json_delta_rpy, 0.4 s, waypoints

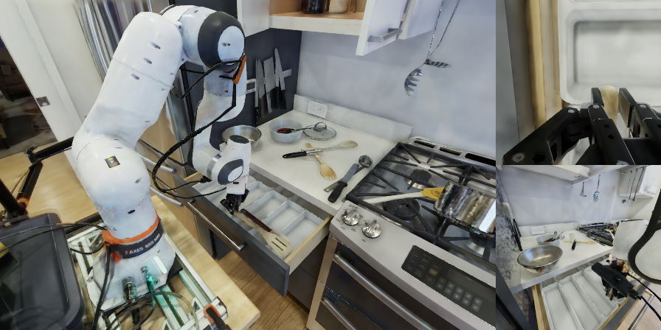R 361 90 -96, -8 9 -99, 100 6 -8, 22. Camera -41 -505 637, 52 63 -58, 76 -64 -2

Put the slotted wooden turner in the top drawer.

{"arm": {"position": {"x": 1.4, "y": -0.3, "z": -0.3}, "rotation": {"roll": 0.0, "pitch": -0.1, "yaw": -0.1}, "grip": 0.05}}
